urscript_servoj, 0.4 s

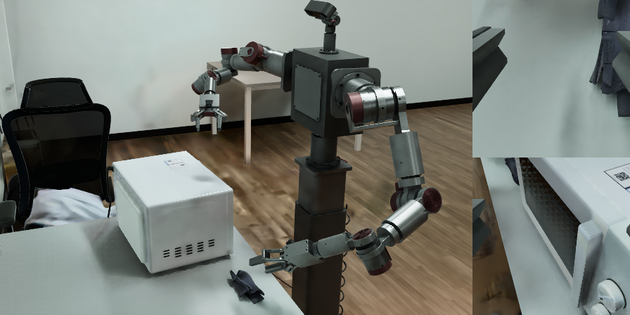R joints 117 -11 -116 -113 126 37 -47, 341 -224 347, 31 85 -42, 94 -34 -1, 74. L joints 96 69 -113 -67 88 -61 -40, 395 449 125, 56 -66 -51, -77 -18 -61, 59. Camera 941 1739 977, -32 -88 -34, -94 34 0
servoj([2.0340, -0.2003, -2.0279, -1.9740, 2.1963, 0.6431, -0.8189]) # right
rq_move(26) # right
servoj([1.6807, 1.2016, -1.9800, -1.1712, 1.5312, -1.0606, -0.7040]) # left
rq_move(74) # left

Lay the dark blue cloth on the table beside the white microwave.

halt
